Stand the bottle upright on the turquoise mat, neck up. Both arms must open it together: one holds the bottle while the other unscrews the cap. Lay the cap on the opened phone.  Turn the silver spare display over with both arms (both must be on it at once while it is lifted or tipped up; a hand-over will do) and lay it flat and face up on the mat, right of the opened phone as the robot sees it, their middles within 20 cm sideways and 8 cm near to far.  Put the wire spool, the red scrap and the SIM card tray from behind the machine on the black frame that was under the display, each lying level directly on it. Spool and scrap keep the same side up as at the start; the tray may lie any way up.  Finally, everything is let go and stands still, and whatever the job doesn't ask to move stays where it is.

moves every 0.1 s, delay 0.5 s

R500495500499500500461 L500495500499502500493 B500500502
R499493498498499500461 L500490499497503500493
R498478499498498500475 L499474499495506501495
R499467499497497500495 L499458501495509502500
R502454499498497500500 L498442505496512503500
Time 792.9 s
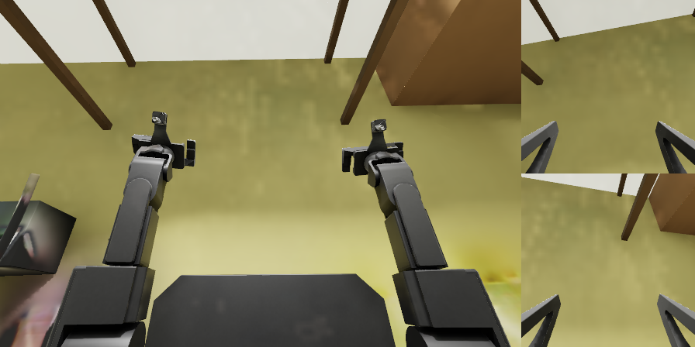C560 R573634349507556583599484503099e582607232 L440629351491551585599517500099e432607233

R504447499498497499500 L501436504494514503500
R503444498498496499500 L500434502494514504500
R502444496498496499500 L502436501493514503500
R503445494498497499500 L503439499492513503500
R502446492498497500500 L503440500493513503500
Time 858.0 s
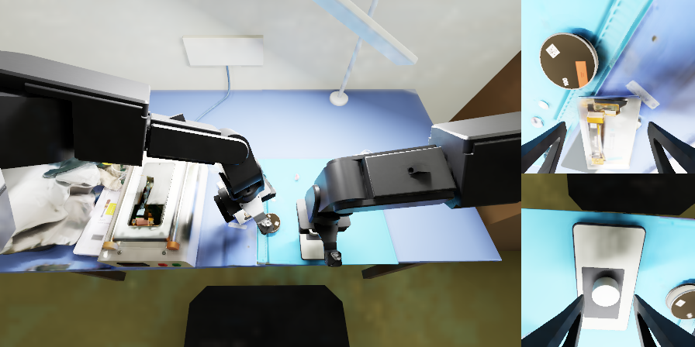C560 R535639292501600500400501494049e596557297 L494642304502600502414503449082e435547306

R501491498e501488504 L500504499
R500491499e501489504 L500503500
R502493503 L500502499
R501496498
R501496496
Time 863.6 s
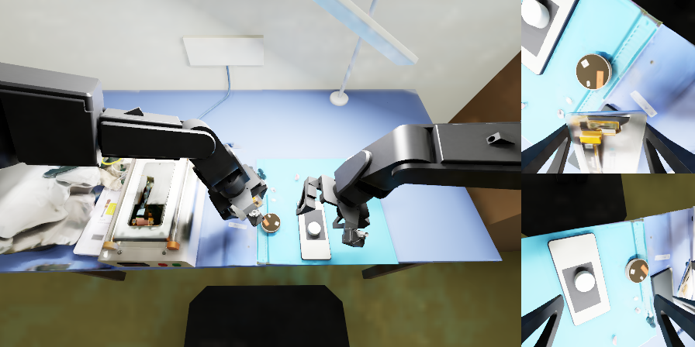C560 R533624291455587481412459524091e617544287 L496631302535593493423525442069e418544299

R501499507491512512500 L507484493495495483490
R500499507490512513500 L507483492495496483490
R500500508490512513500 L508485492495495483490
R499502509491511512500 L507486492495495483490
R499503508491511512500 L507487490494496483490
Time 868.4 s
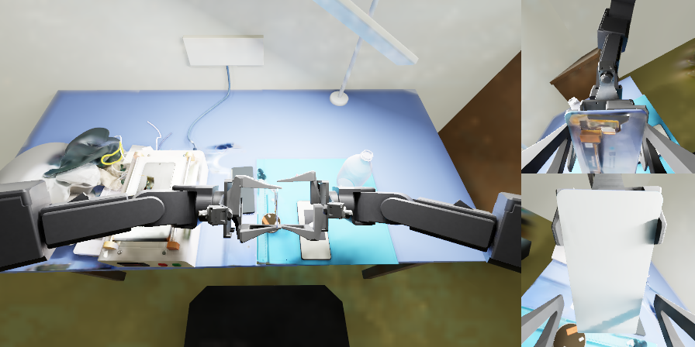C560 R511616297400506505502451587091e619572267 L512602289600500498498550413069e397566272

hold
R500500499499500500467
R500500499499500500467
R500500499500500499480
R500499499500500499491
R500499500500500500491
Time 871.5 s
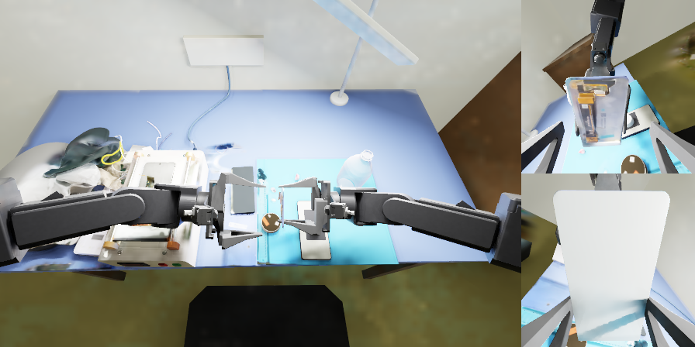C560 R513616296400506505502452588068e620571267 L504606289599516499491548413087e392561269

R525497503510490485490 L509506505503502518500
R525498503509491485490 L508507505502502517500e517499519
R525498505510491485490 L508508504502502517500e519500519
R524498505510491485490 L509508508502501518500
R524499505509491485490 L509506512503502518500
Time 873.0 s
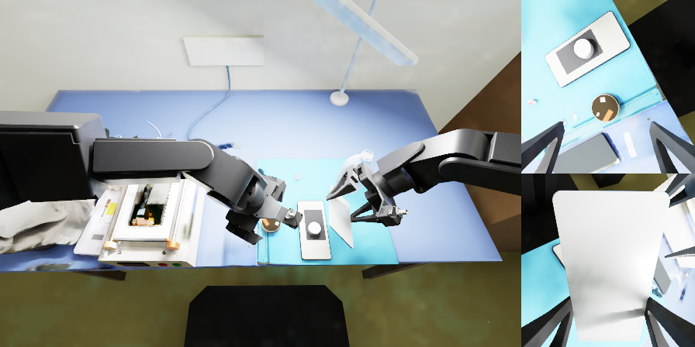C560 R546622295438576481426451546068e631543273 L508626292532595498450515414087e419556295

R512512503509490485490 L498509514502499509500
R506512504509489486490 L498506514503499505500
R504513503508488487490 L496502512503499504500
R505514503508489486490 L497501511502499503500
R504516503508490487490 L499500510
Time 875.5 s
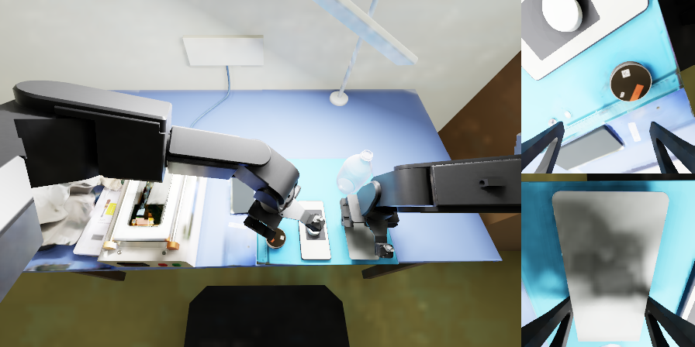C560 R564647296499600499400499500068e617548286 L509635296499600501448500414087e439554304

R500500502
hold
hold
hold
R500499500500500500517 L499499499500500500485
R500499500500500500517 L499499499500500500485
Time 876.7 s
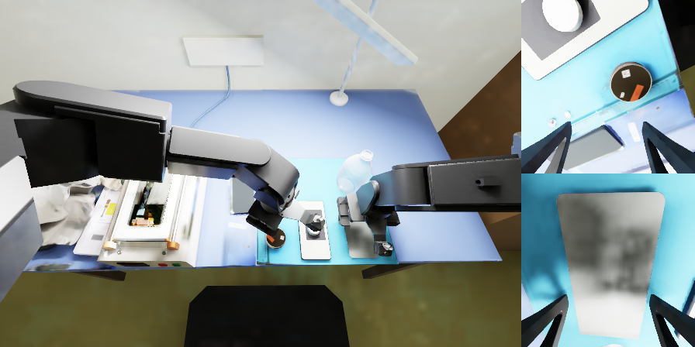C560 R564648297500600500400500501083e616549286 L509635296499600501448500414071e439554304

R500496500 L502493492
R500491500 L505494483
R499486500 L507496478
R498474502501502501500 L507499476
R496465504501503502500 L507504473498502499500
R494458506501504502500 L505505479498502499500e509502501
R496456509501506501500 L505504487e509497503
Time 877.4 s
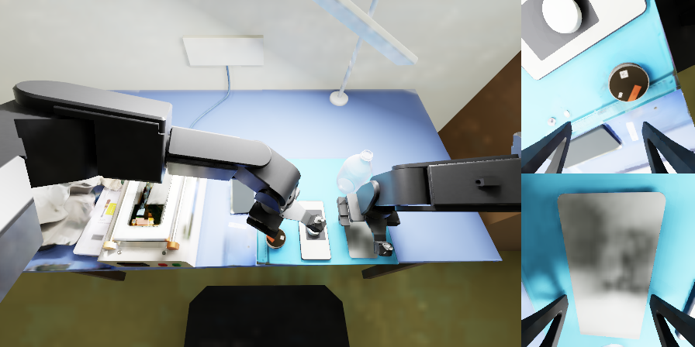C560 R565648297501600500400501501083e617548286 L510634295499600502449501414071e440555304

R492462509502504503500 L501501495
R492464511502504503500 L503496502
R493462511501506501500 L503495503
R491461516503506502500 L503496502
R485463520503505503500 L503496503
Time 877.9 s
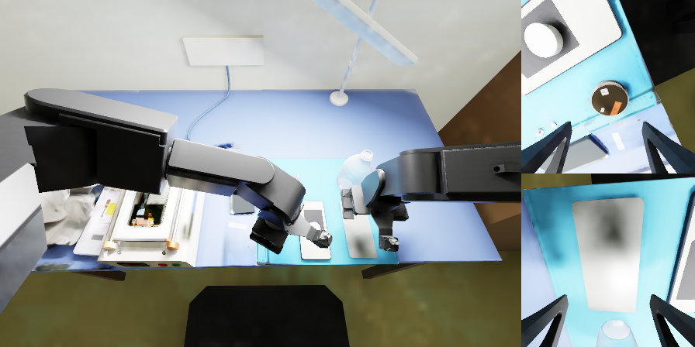C560 R564637298502600498400503506083e618544287 L511635287499600500450500414071e441557303

R483466521501505502500e492483511 L503496502e506490505
R479467524502504502500e488482515 L502496502e506490505
R480472534504505501500 L500497501
R482478533502508501500 L501499498
R483483530501507501500 L501500497
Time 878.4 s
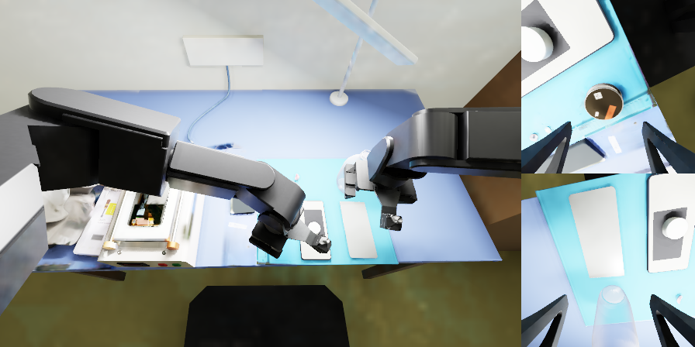C560 R561621303502600499401502517083e619538288 L511636286499600500449499414071e442557304

R479490533502507501500e478490517 L500500498
R480497535502508500500e475491518 L500500498
R485499534502507500500
R489511525501507500500 Le504495503
R492518522501507500500 Le504494503
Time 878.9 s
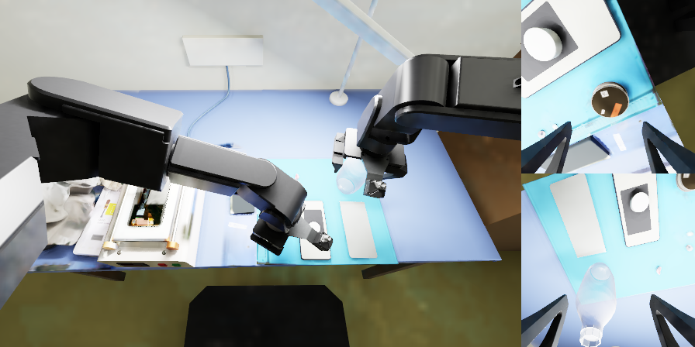C560 R551610314500600499403501526083e612534294 L512635287500600502448501414071e443554305

R490522517499506500500e480505510 L500498502
R494514508499504500500e486496508 L502496504
R501511507500503498500 L502498503
R501508510501503499500 L501498502
R499510508 L501498502
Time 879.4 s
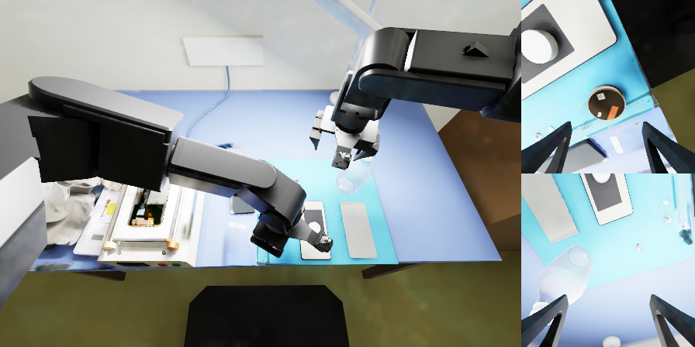C560 R544613327500600501407499536083e602534301 L511636286499600500448500414071e443554305

R498511504500502500500
R500511501
R499509500e494494504
R499506501500501500500e493491505
R503503504
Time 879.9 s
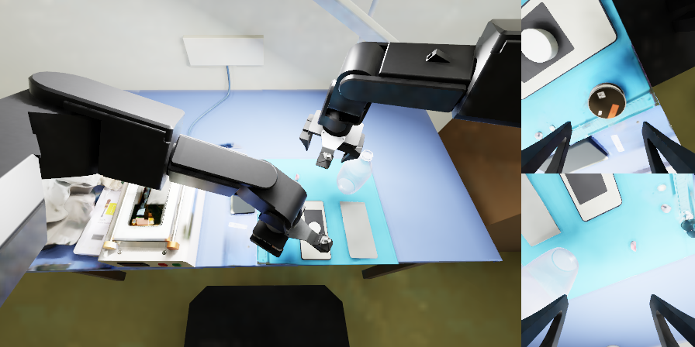C560 R541619331500600501409499540083e597536303 L511635287499600501448501414071e444553305

R501501508
R500502506501501500500
R499501503
R500499502
R500498501
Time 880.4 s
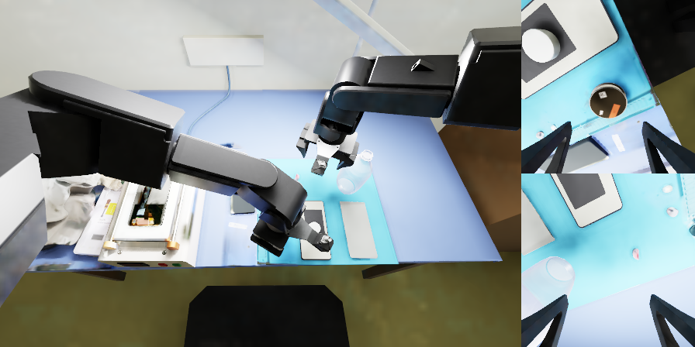C560 R541625329500600499409500542083e594536304 L512635287500600501448501414071e444553306

R500498501
R500498501
R499498501
R499498501
hold
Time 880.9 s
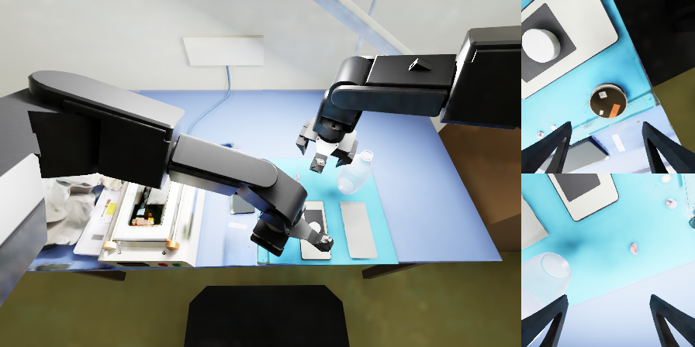C560 R541626331500600500410500543083e593536304 L512635287500600501448501414071e444553306

hold
L499503500
L500506500
L500512499
L500517499
L498520500
L497521496
L497519494
L498515495
L499514496
L499514496e499515493
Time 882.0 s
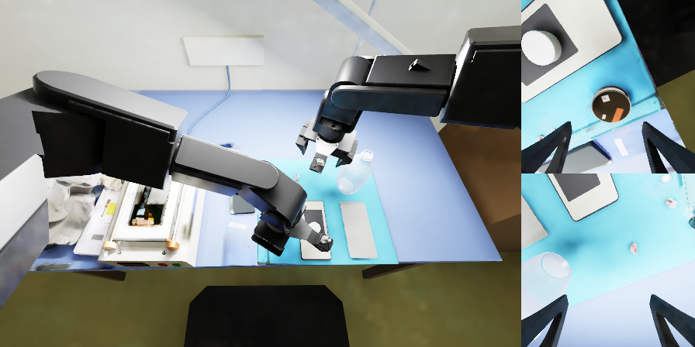C560 R541626331500600500410500543083e593536304 L512638288501600502448502415071e445554305

L498514495e498516492
L499511495
L500507499
L500507501
L500506500
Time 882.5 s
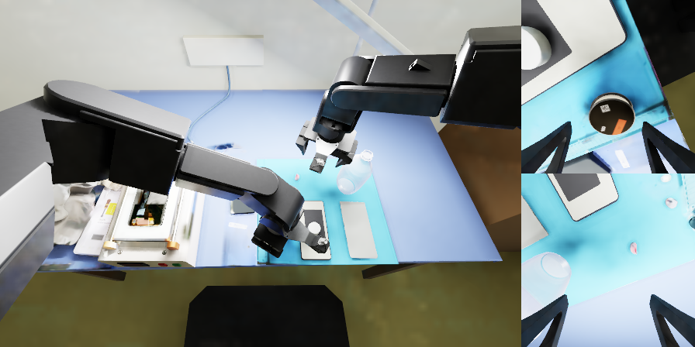C560 R541626331500600500410500543083e593536304 L512643287500600502447501415071e446556304

L500505498
L500505497
L500505497
L500504497
L500503497
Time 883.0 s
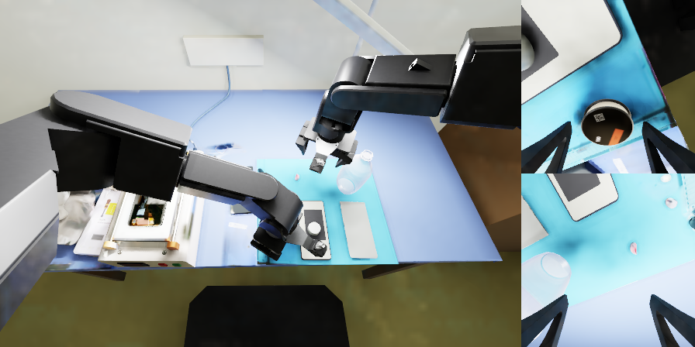C560 R541626331500600500410500543083e593536304 L511646287499600501447501415071e446559303

hold
hold
hold
hold
hold
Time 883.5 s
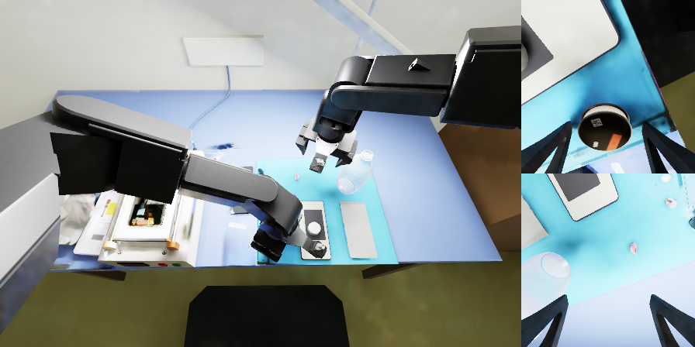C560 R541626331500600500410500543083e593536304 L512647286499600500448500415071e446560303

L500499500500500500467
L500499500500500500467
L500499500500500500480
L500499500500500500490
L500499500500500500490
L500499500500500500490
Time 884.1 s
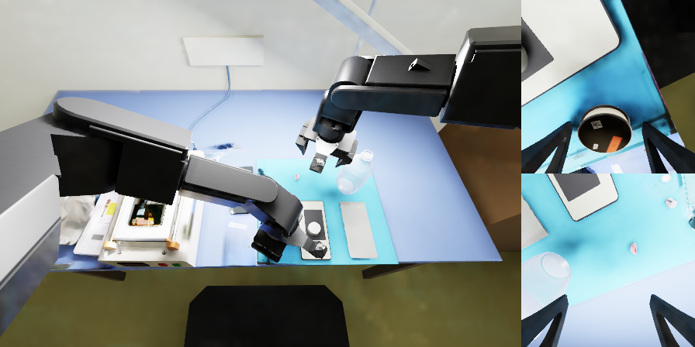C560 R541626331500600500410500543083e593536304 L512647286500600500448500414059e446561303

L500498500
L500497500
L500493500
L501490500
L497483505
L494477507
L485474520500501498490
L481473530501501497490
L483480525
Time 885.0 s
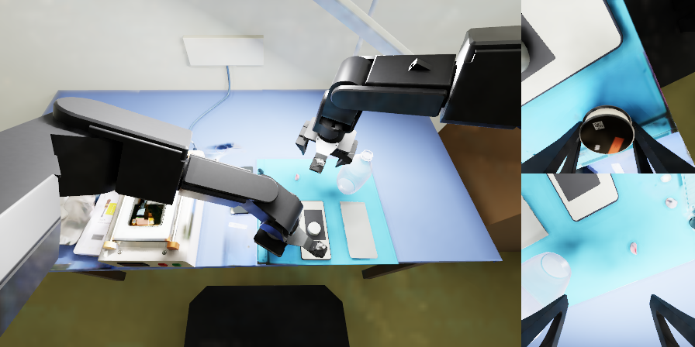C560 R541626331500600500410500543083e593536304 L512647286499600501449500414049e445559303

L483487523
L481492523499501498490
L476492533e478484499
L473498540503497500490e480487498
L479503534502497499490
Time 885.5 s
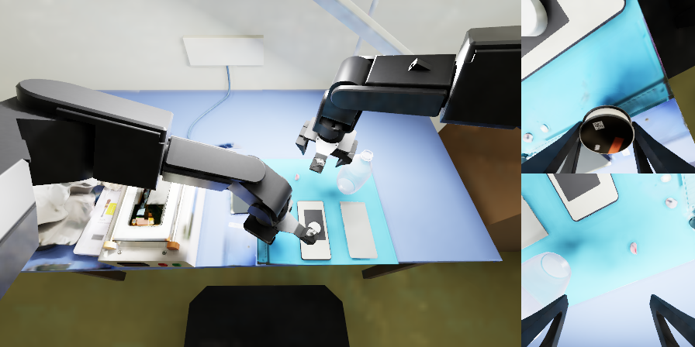C560 R541626331500600500410500543083e593536304 L504639294500600500449500414049e438554304

L481505528
L485502524
L487503520502499501490
L489504516
L489504515
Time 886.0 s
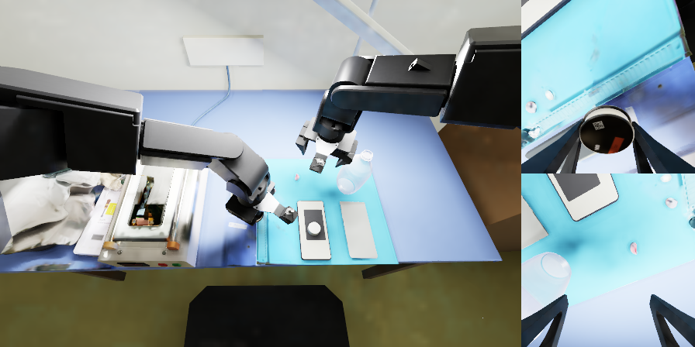C560 R541626331500600500410500543083e593536304 L497640301505600495447499415049e431549304

L490504512
L491504509
L492503506501499501490
L493504505
L493505504
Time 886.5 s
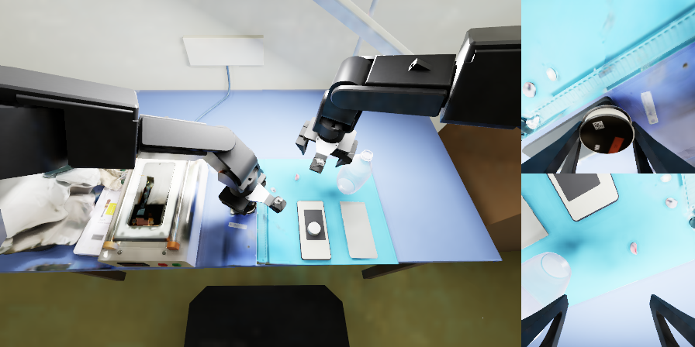C560 R541626331500600500410500543083e593536304 L494643307506600496447500415049e430549303

L493505503
L494505500
L496505498
L496504497
L496504497
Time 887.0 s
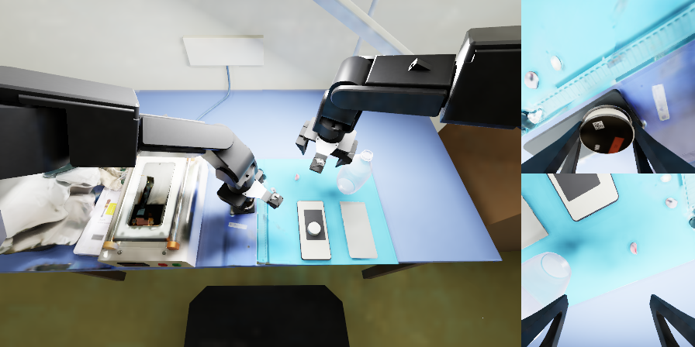C560 R541626331500600500410500543083e593536304 L492644311506600498448501414049e430549303

L496503498
L496503498
L496503498
L498502498
hold
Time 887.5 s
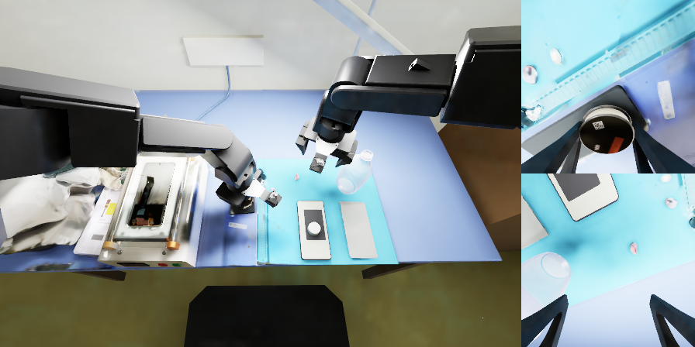C560 R541626331500600500410500543083e593536304 L492645311506600498449501414049e430549303

hold
hold
hold
R500500500500500500460 L499499500500500500516
R501499500500501500460 L499499500500500500516
R501499500500501500460 L500499500500500500513
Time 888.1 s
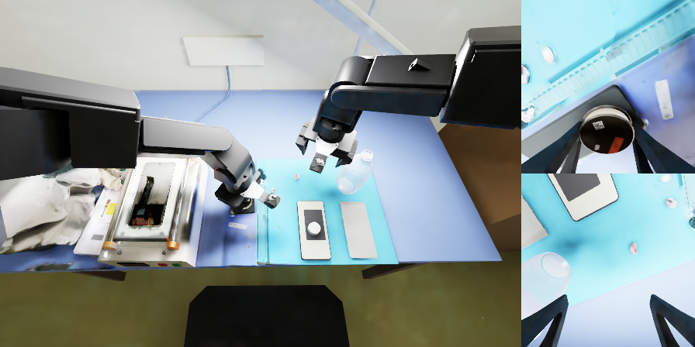C560 R541626331500600500410500543083e593536304 L491646311505600498448501414049e430549303

R500499500500500500480
hold
hold
hold
hold
L500497500
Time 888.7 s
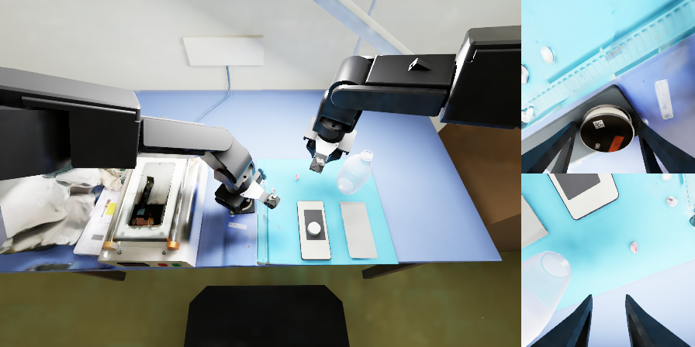C560 R541626331500600501410500543029e593536304 L491646311505600498448501414063e430549303

L500495500
L501489500
L501484501
L500471500
Re497492503 L500459505
R497500500e494492504 L498452509503502498500
R497499502 L498451508502501497500
R491497503 L497456504501501497500
R485501500 L493457506502501498500
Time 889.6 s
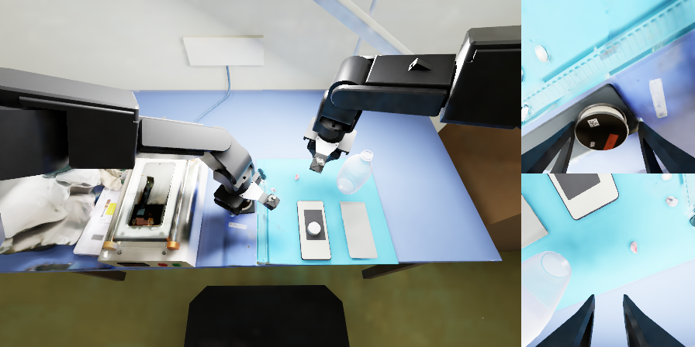C560 R541626331500600501410500543029e593536305 L490645309503600496449498414063e429548303

R482504499 L491456504502501498500
R478506499 L489455506503501497500e475475491
R480514496e481505505 L485456505502501497500e473476489
R483519495498500501500e481506505 L483459504502501498500
R489520497 L481459505503501499500
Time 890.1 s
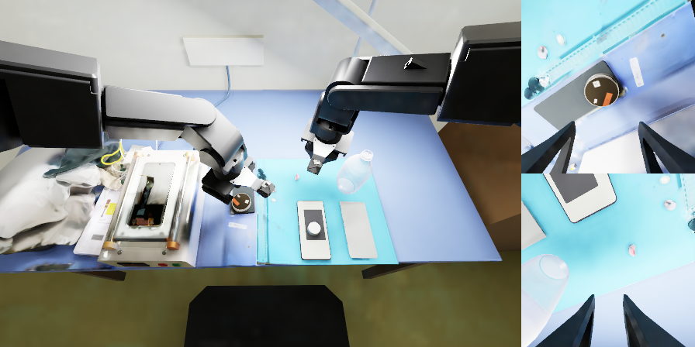C560 R539626331501600501409501543029e590536306 L485627309503600495449497414063e420537302

R492522498 L480461505503501498500
R496526496 L477464504502501498500
R500525496 L478467504
R500517497 L488474505503500498500
R499512498 L491478504503500498500
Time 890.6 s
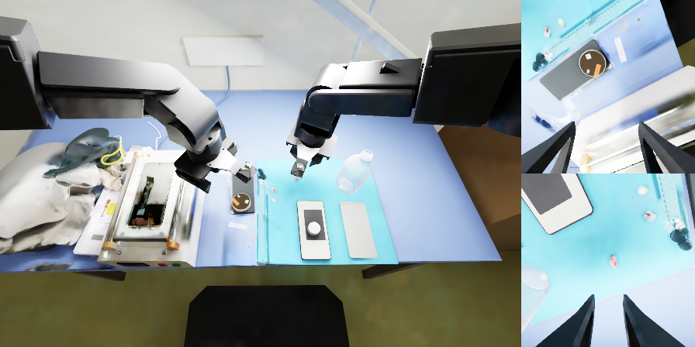C560 R530631331500600501409499542029e583539308 L476611310503600496449498414063e410527298

R498511498 L491480502
R499512497 L489479503
R499511496 L492480504502501498500
R499509496 L495482503502501498500
R499507497 L498484504502500498500
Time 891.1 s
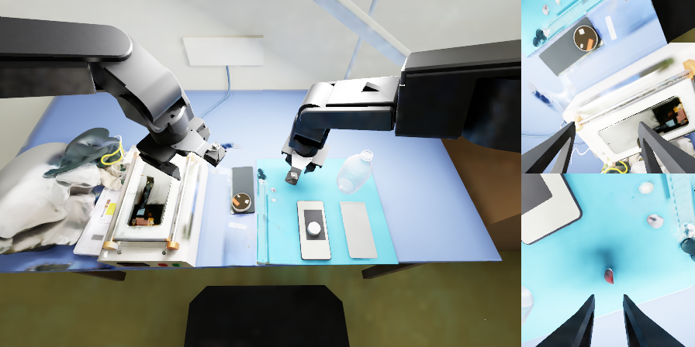C560 R529639331500600501409500543029e579543308 L466602311503600496449498414063e401519292

R499507496 L498485503
R499506496 L498485503502501498500
R498506496 L496485504502501498500
R498506497 L497485504503501499500
R498505497 L499487505503500499500
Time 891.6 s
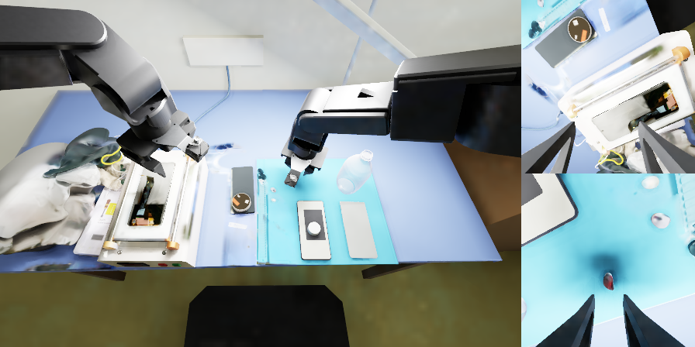C560 R529642331500600501410500543029e578545307 L460598311503600496449498414063e397516289

R498504496 L502488504503501499500e496498496
R498504497 L502490503502501498500
R498504497 L504491501501500497500
R498504497 L502496499
R499502497 L502496499
